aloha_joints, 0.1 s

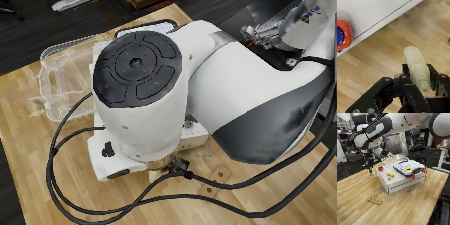R joints 12 50 -12 -66 10 116 -29, 763 52 188, 1 0 -100, -46 89 -1, 27. Camera 807 147 650, -30 -35 -89, -76 65 0
[0.208, 0.879, -0.217, -1.158, 0.178, 2.025, -0.507, 0.32]

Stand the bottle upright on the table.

[0.202, 1.034, -0.212, -1.079, 0.204, 2.088, -0.437, 0.00]
